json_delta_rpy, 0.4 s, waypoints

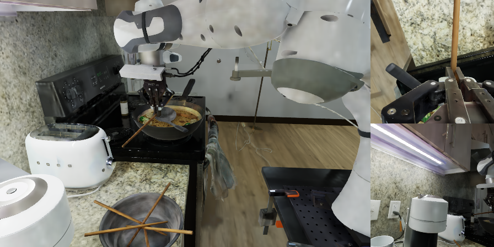R 595 -243 199, -2 -2 -100, 95 -32 -1, 7. Camera 462 489 491, 4 -91 -41, -100 -5 0

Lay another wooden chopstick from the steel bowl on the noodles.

{"arm": {"position": {"x": -36.7, "y": -105.2, "z": 45.2}, "rotation": {"roll": -4.7, "pitch": -1.1, "yaw": -30.9}, "grip": 0.00}}
